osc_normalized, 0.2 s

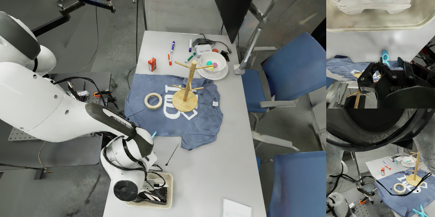R 429 -262 61, 5 49 -87, -99 14 2, 58. Camera 521 -421 856, 3 45 -89, 100 -6 0

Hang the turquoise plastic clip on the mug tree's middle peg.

[0.008, 0.029, -0.073, 0.000, 0.000, 0.000, -0.32]
